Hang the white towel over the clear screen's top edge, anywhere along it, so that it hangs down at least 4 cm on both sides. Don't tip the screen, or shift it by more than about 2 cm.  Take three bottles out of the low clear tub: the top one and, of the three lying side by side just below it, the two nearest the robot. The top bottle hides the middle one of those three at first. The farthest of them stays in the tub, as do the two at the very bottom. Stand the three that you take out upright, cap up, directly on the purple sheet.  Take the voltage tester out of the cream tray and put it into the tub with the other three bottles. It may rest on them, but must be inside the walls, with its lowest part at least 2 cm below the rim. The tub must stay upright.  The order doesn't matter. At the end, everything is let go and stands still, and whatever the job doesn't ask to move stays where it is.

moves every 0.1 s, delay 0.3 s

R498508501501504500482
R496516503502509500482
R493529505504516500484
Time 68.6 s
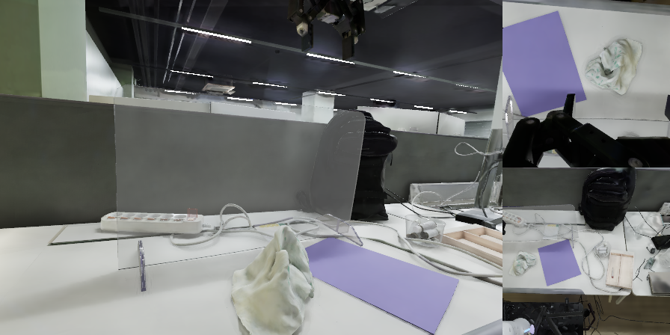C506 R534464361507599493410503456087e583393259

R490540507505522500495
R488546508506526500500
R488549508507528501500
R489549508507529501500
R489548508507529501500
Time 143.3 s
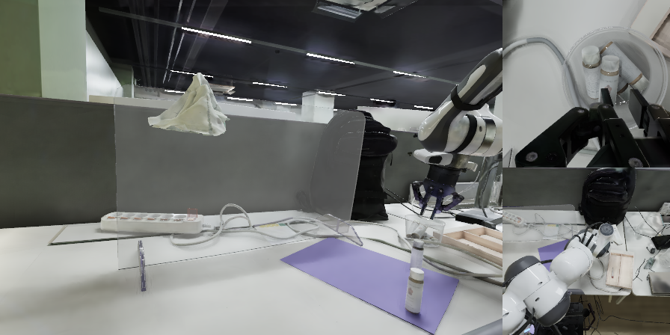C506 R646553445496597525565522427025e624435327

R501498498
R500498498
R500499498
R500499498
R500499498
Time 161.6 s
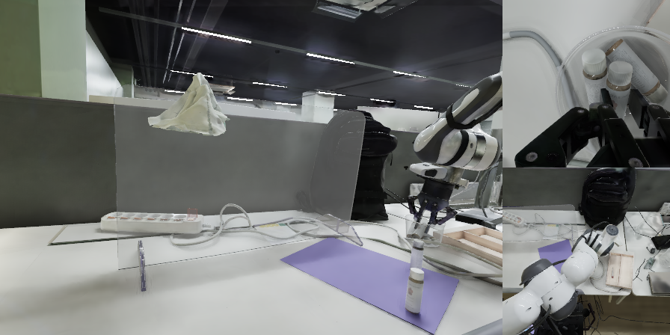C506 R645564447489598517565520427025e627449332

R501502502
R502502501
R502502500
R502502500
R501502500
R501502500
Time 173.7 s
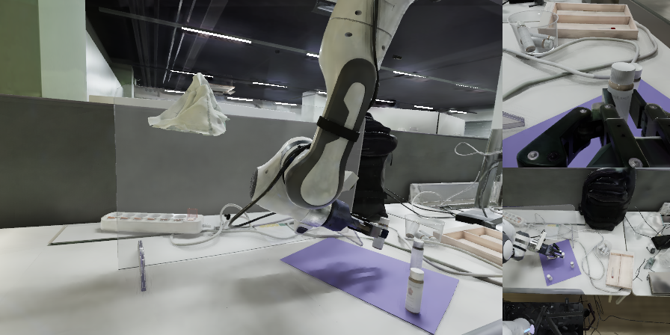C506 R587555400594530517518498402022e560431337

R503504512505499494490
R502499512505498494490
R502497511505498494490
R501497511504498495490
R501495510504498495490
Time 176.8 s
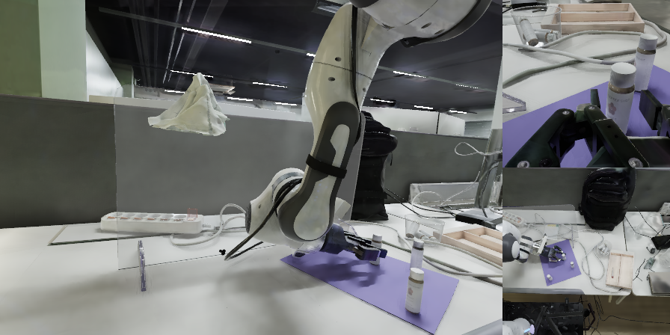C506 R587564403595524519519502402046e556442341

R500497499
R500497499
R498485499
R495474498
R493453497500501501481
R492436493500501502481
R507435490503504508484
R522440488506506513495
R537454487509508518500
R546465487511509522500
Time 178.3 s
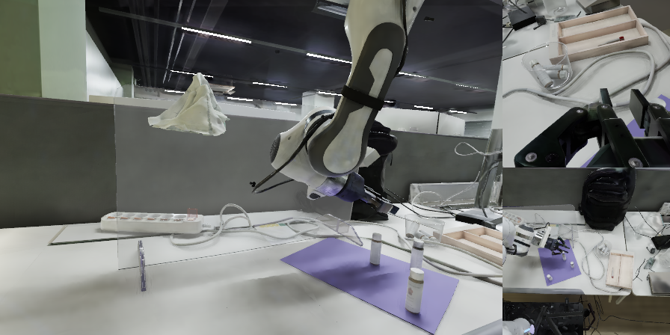C506 R602535408588545517506526404027e570415325

R524495489508508514500
R531494491508510515500
R535495492509511517500
R526497492507509514500
R532498493508511516500
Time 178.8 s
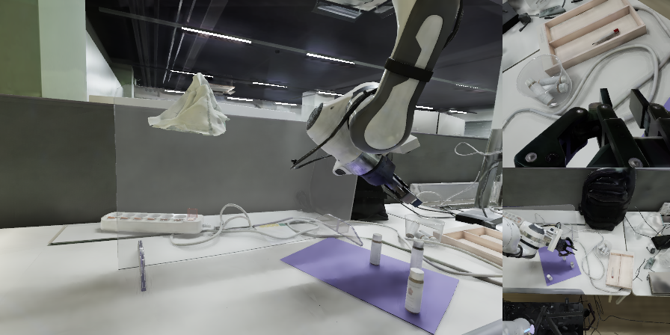C506 R613531407580558516491537408027e578407317

R534499494509512517500
R526501494507510514500
R531502495507512515500
R533504495507513517500
R525504496505510514500
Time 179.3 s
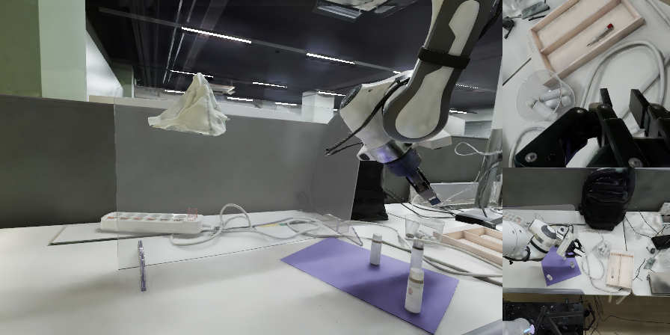C506 R626530408571569514474544414027e584404312

R531505499506511515500
R535507501506512516500
R527506503504509513500
R533508505504510514500
R536512507504511516500
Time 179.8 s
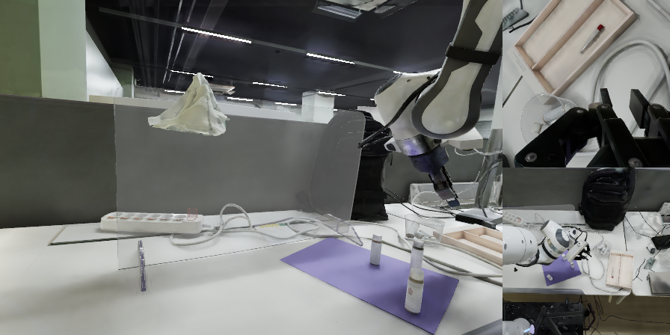C506 R638531406560580511453546425027e590404311

R528513507502509514500
R534517509503510514500
R536520510503512516500
R528519510502509513500
R532521511502510514500
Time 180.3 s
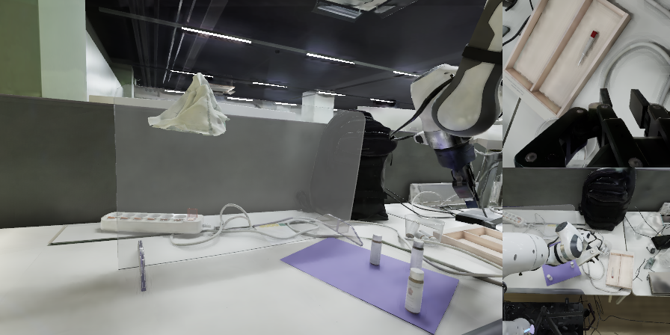C506 R649532406549587509437542435027e596405311

R534523512503512516500
R525520511502509514500
R531522512502510515500
R533525512502512516500
R525521511501510514500e527524515
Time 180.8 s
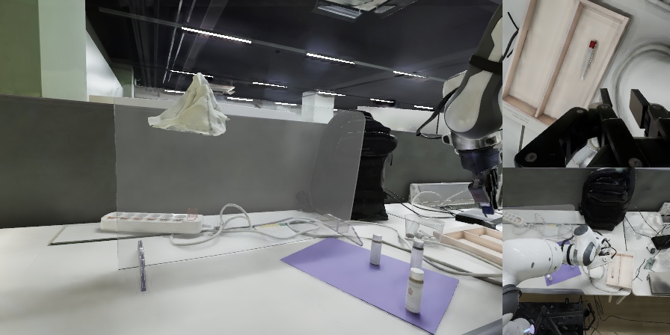C506 R662537407535594505420533450027e604410314

R527527510500510514500
R527532510499511515500
R524531509499510514500
R521537509499507512500
R515539509499504510500
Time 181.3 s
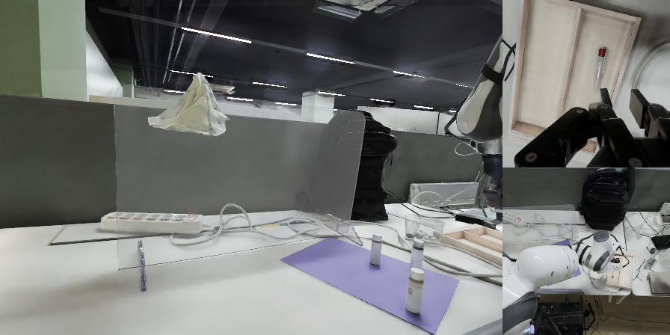C506 R673543408522597504409522465027e613416318

R508539508499502509500
R504535508499501508500
R503530508500501507500
R501521507500500506500
R501517506500499505500
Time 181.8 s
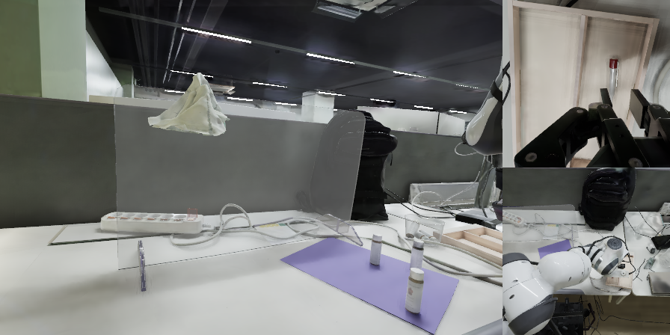C506 R679555409516599502406516471027e619424322

R500515506500499505500
R499515505500499505500
R499517504500499505500
R499517504500499504500
R499518504500499504500
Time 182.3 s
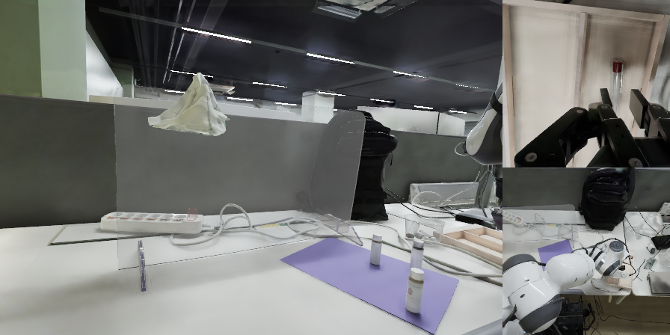C506 R680559410515599502405515472027e621428324

R499516504501499504500
R499513505501499504500
R500510505501499503500
R500508505501499503500
R500507505501499503500
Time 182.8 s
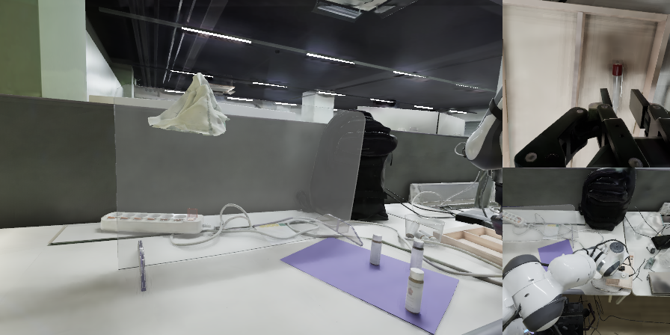C506 R680562410514599501405514472027e622430325

R499507504501499503500
R499507504501499503500
R499505503501499503500
R499503502
hold
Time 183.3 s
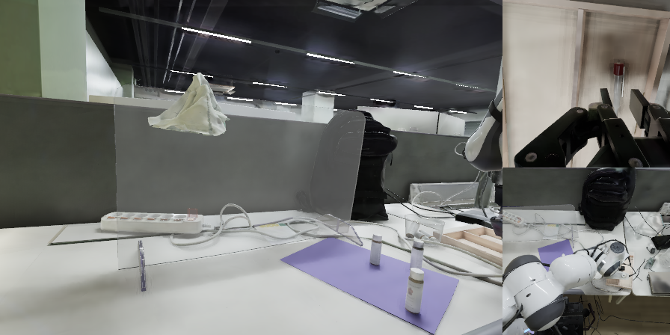C506 R680564410512599502405512471027e623432325

hold
R499498499
R498498499
R499499498
R499499498
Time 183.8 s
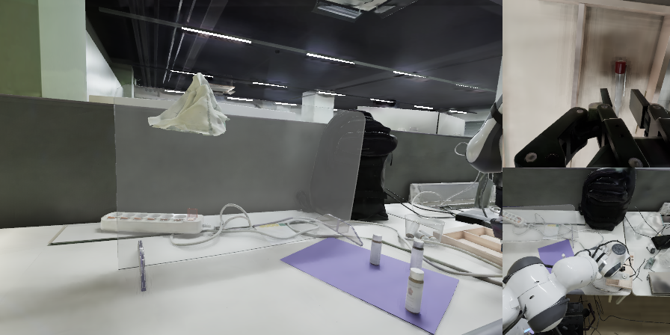C506 R680564411511599503405511471027e624433325

R499499498
R499499498
R499499498
R499499498
R499499498
R499499498
R499499498
R499499498
R499499498
R500499498
R500498499
R499503500500498500500
R498508501499497500500
R498513502499496500500
R498518503499496499500
R498519504500496499500
R500519505500497499500
R503516507501497499500
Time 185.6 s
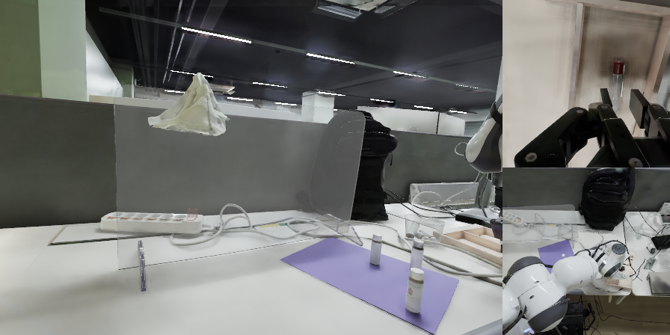C506 R679565411510599502406510469027e624433325

R505514508501498498500
R506513509502498498500
R507513510502498498500
R507514510502498497500
R508514510502498497500
